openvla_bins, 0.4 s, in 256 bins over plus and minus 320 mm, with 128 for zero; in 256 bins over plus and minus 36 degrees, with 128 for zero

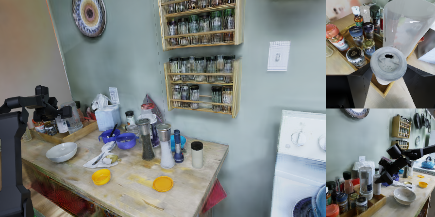R -582 54 1078, -5 34 94, 98 -15 11, 43. Camera 533, -10 -93 -35

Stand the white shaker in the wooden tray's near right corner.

127 130 129 128 127 128 96
